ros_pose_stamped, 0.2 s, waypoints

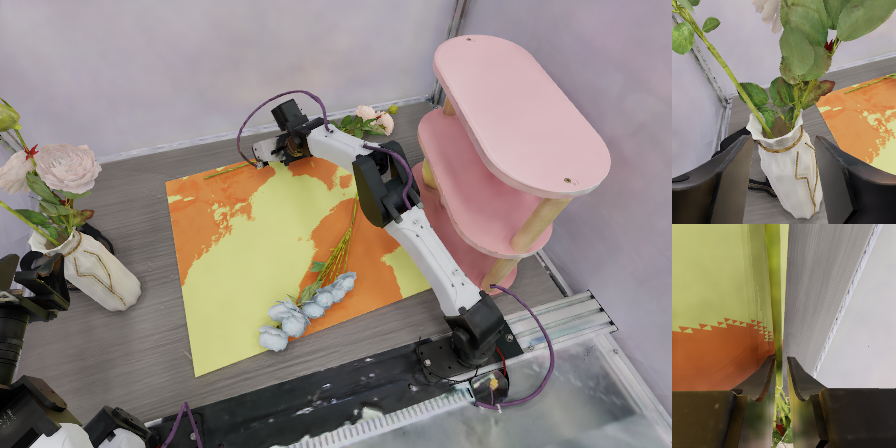R 645 -127 15, 68 5 -73, 73 11 68, 9. L 238 343 284, 99 -14 10, -11 -97 -19, 49. Camera -124 -3 736, 55 -15 -82, -28 -96 0
right_pose: {position: {x: 0.6448, y: -0.1270, z: 0.0151}, orientation: {x: 0.615, y: 0.698, z: 0.261, w: 0.257}}
right_gripper: {position: 0.0092}
left_pose: {position: {x: 0.2379, y: 0.3426, z: 0.2844}, orientation: {x: -0.660, y: 0.111, z: -0.743, w: 0.023}}
left_gripper: {position: 0.0490}

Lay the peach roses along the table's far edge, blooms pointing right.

right_pose: {position: {x: 0.6422, y: -0.1299, z: 0.0233}, orientation: {x: 0.626, y: 0.691, z: 0.266, w: 0.243}}
right_gripper: {position: 0.0496}
left_pose: {position: {x: 0.2379, y: 0.3426, z: 0.2839}, orientation: {x: -0.660, y: 0.109, z: -0.743, w: 0.024}}
left_gripper: {position: 0.0500}
